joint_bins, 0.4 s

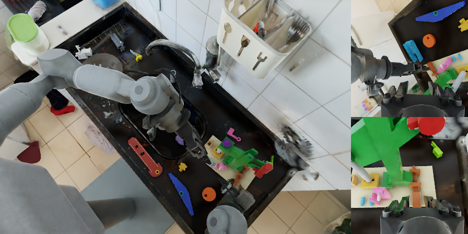R joints 39 20 -102 114 116 -15 37, 492 -291 223, 52 6 -86, 10 -100 -1, 33. L joints 0 -62 33 -104 41 -43 51, 441 -145 404, 9 -71 -70, 45 66 -61, 45. Camera 293 -157 1080, 23 25 -94, 73 -68 0

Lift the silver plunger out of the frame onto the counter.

128 128 128 128 128 128 128 97 94 127 159 135 152 122 132 128
